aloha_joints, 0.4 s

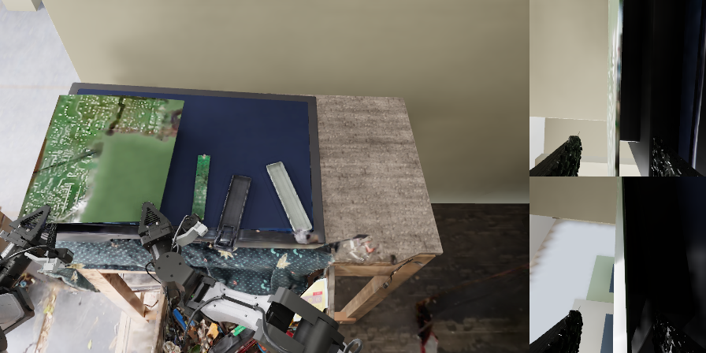R joints 60 143 98 48 36 84, 412 210 162, 91 40 4, 7 -6 -100, 45. L joints 37 113 38 77 61 88, 408 433 150, 91 -41 2, 1 -2 -100, 46. Camera 17 6 969, 52 -6 -85, -2 -100 5
[0.648, 1.976, 0.665, 1.338, 1.066, 1.543, 0.49, 1.053, 2.503, 1.712, 0.843, 0.630, 1.462, 0.48]

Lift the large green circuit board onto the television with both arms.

[0.664, 1.970, 0.665, 1.336, 1.070, 1.546, 0.49, 1.062, 2.504, 1.717, 0.836, 0.637, 1.466, 0.49]
